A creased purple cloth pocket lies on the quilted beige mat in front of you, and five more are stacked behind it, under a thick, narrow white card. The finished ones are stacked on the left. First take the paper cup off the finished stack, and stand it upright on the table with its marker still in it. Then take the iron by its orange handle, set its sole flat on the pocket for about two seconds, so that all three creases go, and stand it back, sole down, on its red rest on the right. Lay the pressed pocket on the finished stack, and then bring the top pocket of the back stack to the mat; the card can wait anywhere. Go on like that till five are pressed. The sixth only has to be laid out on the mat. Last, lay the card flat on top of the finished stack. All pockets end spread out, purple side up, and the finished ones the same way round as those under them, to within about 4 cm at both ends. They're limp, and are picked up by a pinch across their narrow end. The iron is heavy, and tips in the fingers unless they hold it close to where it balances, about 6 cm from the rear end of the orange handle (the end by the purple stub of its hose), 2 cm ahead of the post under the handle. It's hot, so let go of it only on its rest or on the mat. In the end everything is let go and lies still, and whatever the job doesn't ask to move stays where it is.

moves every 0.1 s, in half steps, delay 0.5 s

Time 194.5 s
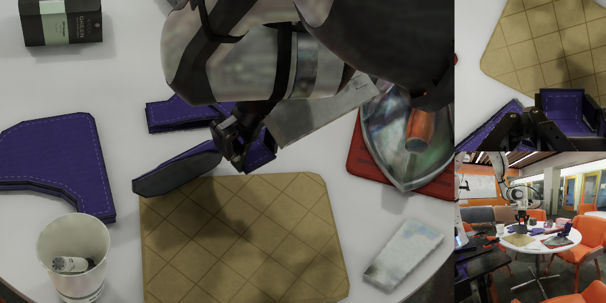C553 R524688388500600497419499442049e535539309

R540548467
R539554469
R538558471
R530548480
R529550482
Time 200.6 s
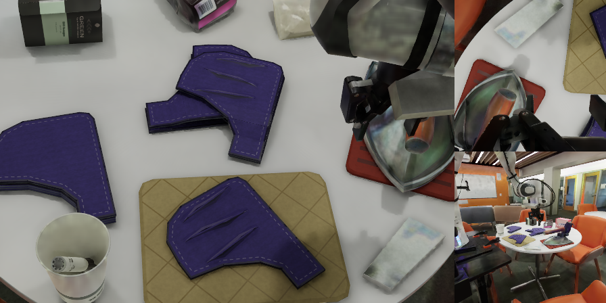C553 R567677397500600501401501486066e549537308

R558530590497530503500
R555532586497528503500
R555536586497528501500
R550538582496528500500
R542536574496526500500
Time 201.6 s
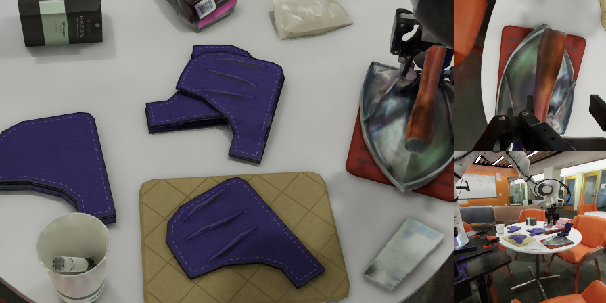C553 R586679423500600501401500516066e555554322

R515520530496512500500
R512518527497512501500
R511518524497510501500
R512518523497510501500
R511518520497510501500
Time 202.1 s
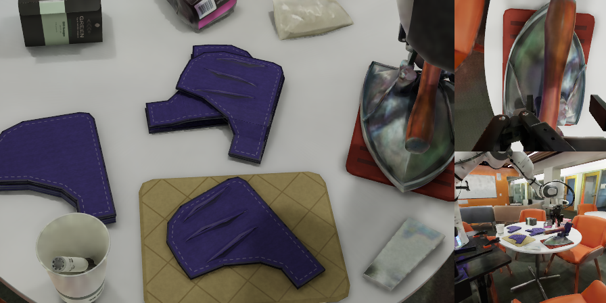C553 R590681429500600501403500522066e557562327

R508516517497510501500
R503516512496508500500
R501514509496506500500
R501512507497506501500
R502512505497506501500
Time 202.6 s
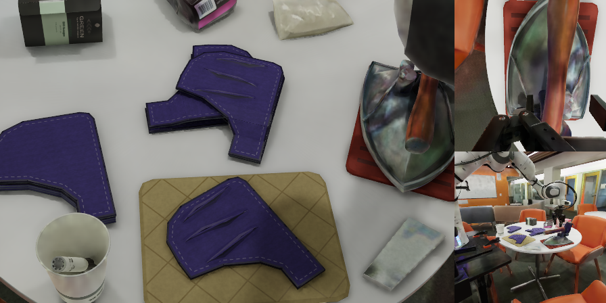C553 R592682433500600501403500525066e558566328

R500512504497506501500
R500510504
R500508504
R501504503
hold
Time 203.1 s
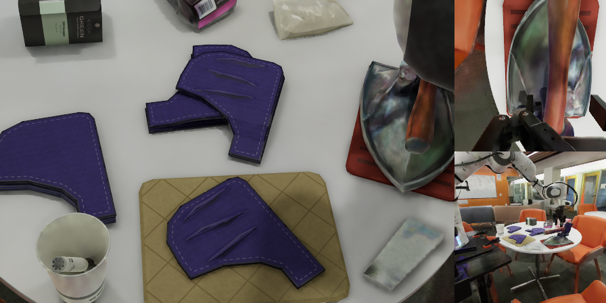C553 R593683434500600501404500527066e558568329

hold
hold
hold
hold
hold
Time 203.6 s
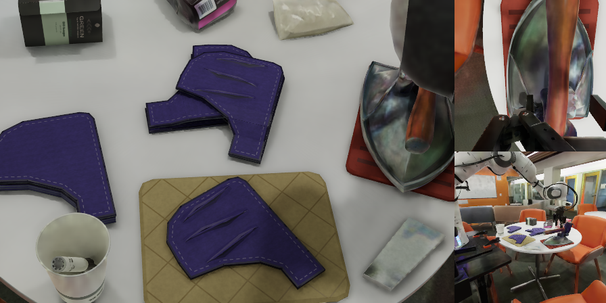C553 R593685434500600500404500529066e559570330

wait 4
R499504497
R499510497
R499526497500504500500
R498542499
R500554500
R502560505
R503552512
R504540517
R502524520
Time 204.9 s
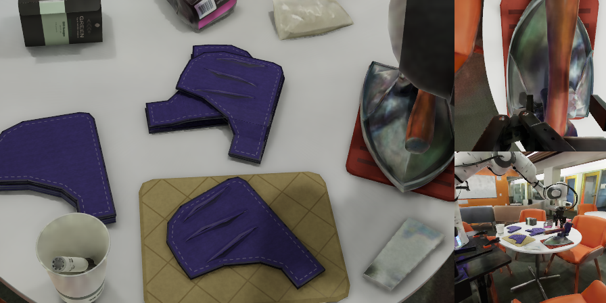C553 R593686434499600499405500530066e558571330

R502514520
R502508520
R502506520
R503506519504502500460
R503508519504502500460
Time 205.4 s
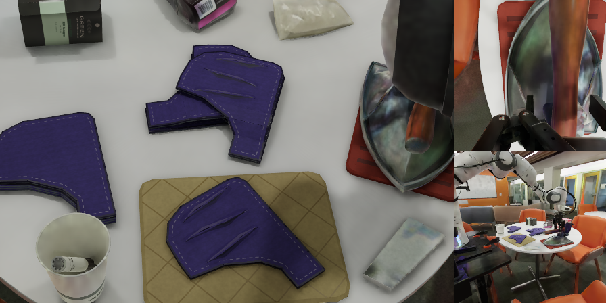C553 R593693432499600497405500530066e559575332

R502508516504500500460
R502508512504500500460
R501506507502500501460
R501502503502500501468
R499500502502500501469
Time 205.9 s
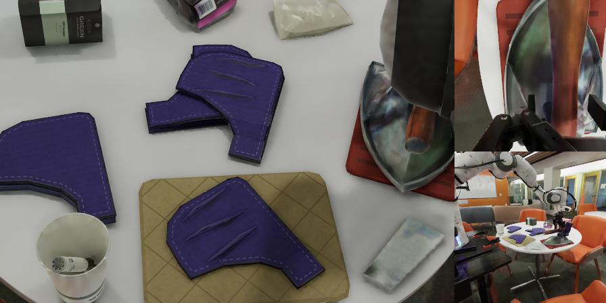C553 R593694433500600498405500531053e559576332

R499500502502500501469
hold
hold
hold
hold
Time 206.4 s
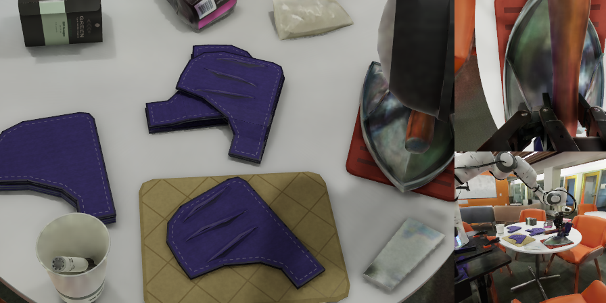C553 R593695434500600499405501531031e559577332

R501494507
R502488512
R505468524507500499490
R509448536512500498490
R510420539512500498490
R510392539512500498490
R501370529510500498490
R492352514507500499490
R471358488
R448368463
R426388438
R415406423
R417416419
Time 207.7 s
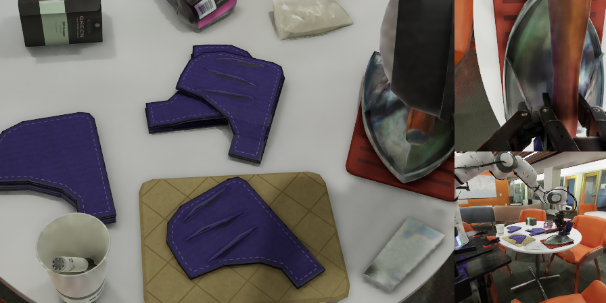C553 R593692438501600503405500531031e559576332

R420418416
R424418413
R429414416503498499490
R427412415
R426412414
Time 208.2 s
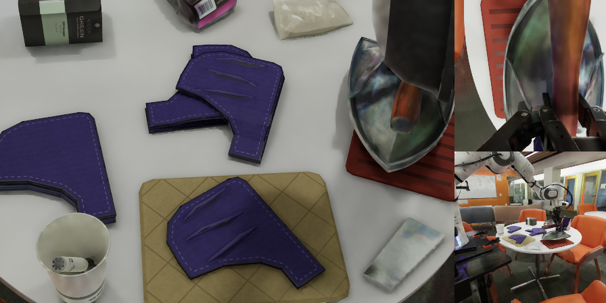C553 R582685434500600504405499531031e554566329

R427412417
R425414416
R423416415
R426416419503496499490
R426418419
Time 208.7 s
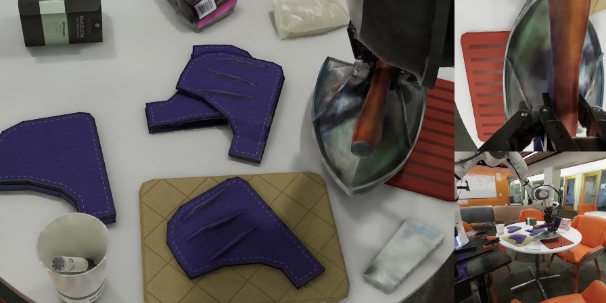C553 R568686423500600503405499531031e547556324

R426418419
R430418420
R428420419
R426420419
R429420422
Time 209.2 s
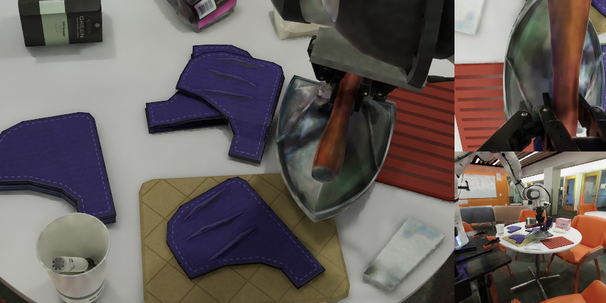C553 R554686412500600502405499530031e541548318

R427420421
R427422421
R430422425506498502490
R428424424506498502490
R428424424506498502490
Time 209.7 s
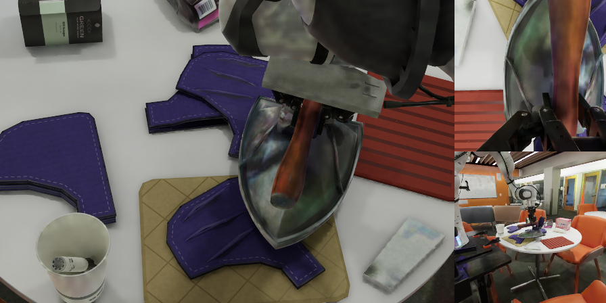C553 R539686401500600501405500530031e535543313

R436424430506498502490
R439432433506498502490
R445440435506498502490
R459458448506498502490
R471474460506498502490
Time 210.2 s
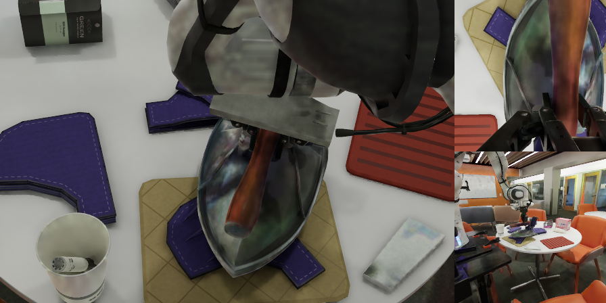C553 R525686390500600501405500530031e531539308

R488488473506498502490
R499496487506498502490
R502492494506498502490
R503488497
R503480499503500503490
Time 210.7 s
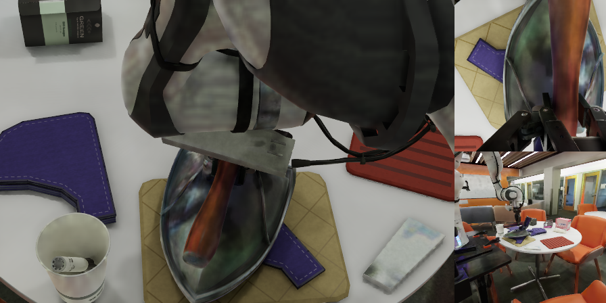C553 R514688381500600500404500530031e527538305

R502482496
R502488496499498502490
R502494494
R502494494
R502500494
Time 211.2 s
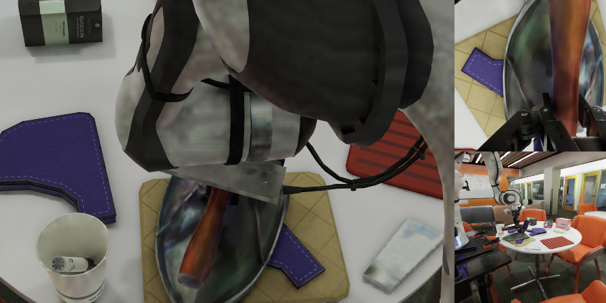C553 R514694379501600501404500529031e526540307

R503506493497498501490
R503510493
R503510493
R503510493
R503510493
R503510493
R503510493
R503510493
R503510493
R503510493
R503510493
R503510493
R503510493
R503510493
R503510493
R502506496
R499500502
R496484516502498501490
R493470527506498502490
R492444529
R493420527
R502398525
R514376519
R537376525
R556378526
R575394534
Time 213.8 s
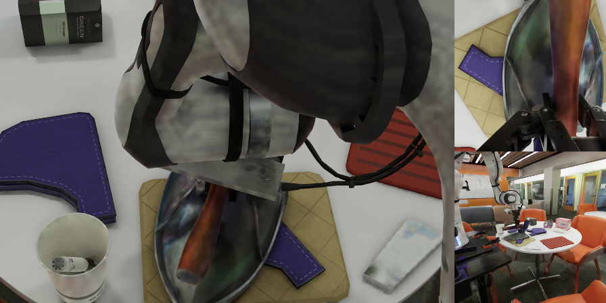C553 R513694382500600502404499529031e526540307

R586410539
R582422537500494500490
R582428541500494500490
R579432544500492500490
R574436546502492501490
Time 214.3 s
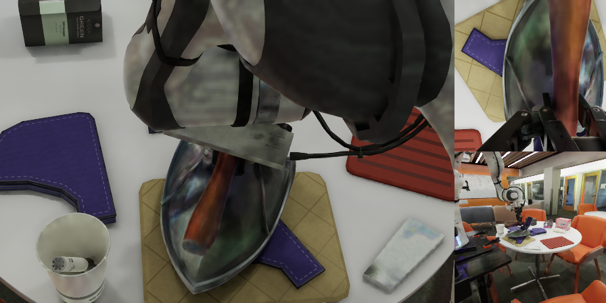C553 R518686389500600503405499531031e529538307

R576438552502492501490
R579438555502492501490
R575438554500494500490
R576438556500494500490
R576438556502494501490
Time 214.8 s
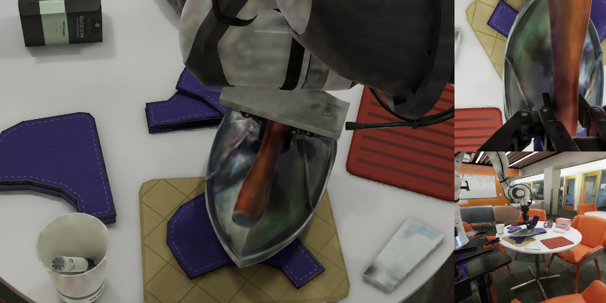C553 R532683396500600503405499532031e534539308

R572436555502494501490
R574436555502494501490
R578434557501494503490
R574434555501494503490
R575434558501494503490
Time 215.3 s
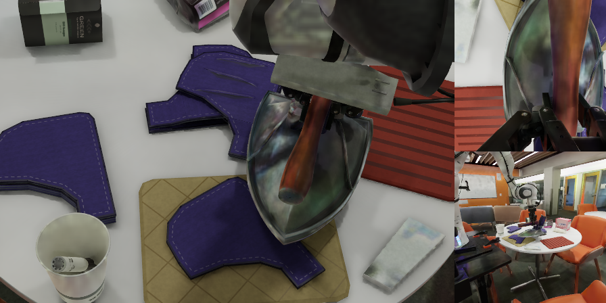C553 R548683405501600503405500532031e539543313

R576434561502494501490
R571434558502494501490
R574434562502494501490
R577432563502494501490
R575432560502494501490
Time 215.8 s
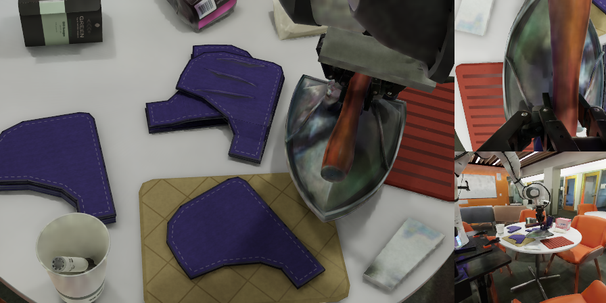C553 R562683414501600504405500532031e545548318

R578430561502494501490
R579430564502494501490
R571430558502492501490
R565436558502492501490
R561444556502494501490
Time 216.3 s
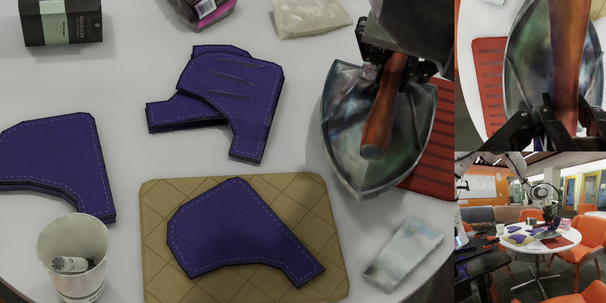C553 R576683424502600504405500532031e550555323

R547460548502494501490
R535476541502494501490
R520488530500492500490
R508496523500492500490
R503496514499494502490
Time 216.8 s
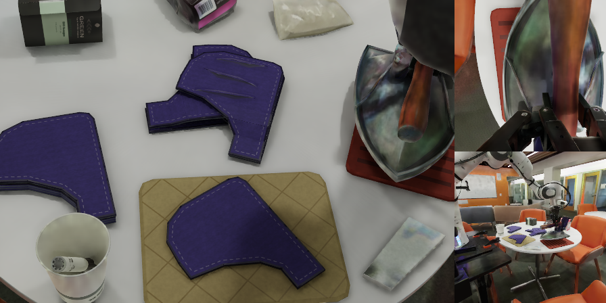C553 R589683432502600504405500532031e556563327

R500488511498494504490
R503472512499494502490
R501470509499494502490
R502478505499494502490
R501484503498494504490
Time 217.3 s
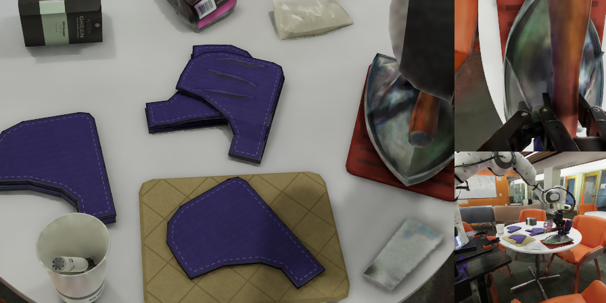C553 R593693434502600503405501531031e559572331

R502490501498494504490
R502496501497494503490
R502496501497494503490
R501502498497494503490
R502508496497494503490
R502510494497494503490
R502510494497494503490
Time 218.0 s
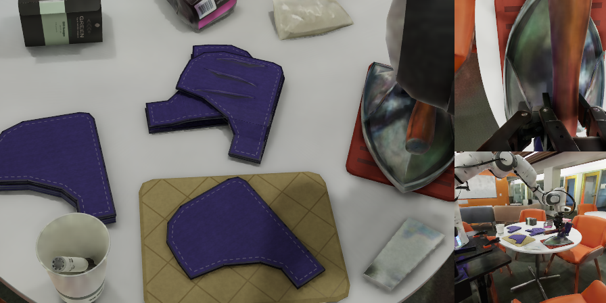C553 R593695434501600502405501531031e559575331

R502510494497494503490
R502510494497494503490
R502510494497494501490
R502510494497494501490
R502510494497494501490
R502510494497494501490
R502510494497494501490
R502510494497494501490
R502510494497494501490
R502510494497494501490
R502510494497494501490
R502510494497494501490
R502510494497494501539
R502510494497494501539
R502508494497494501539
R502504496497494501530
R499488497499496502520
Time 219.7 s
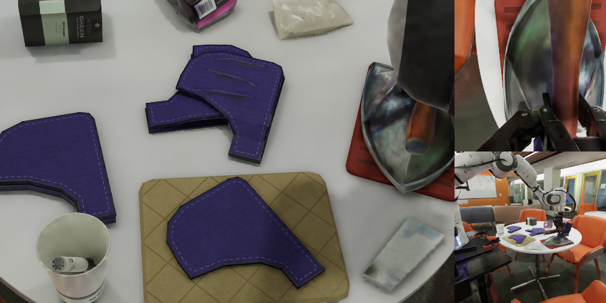C553 R593695434501600501405500531031e560576332

R498474499499498502511
R496452498
R493432495
R488416482
R484404471
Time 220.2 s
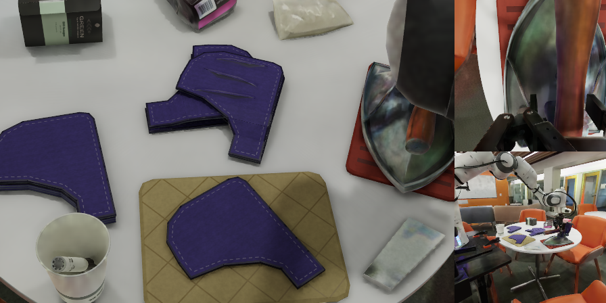C553 R594697434501600500404501529069e560577332

R469414445495490502500
R456426420494484499500
R439442398492478499500
R431450386494474498500
R437456388496474498500
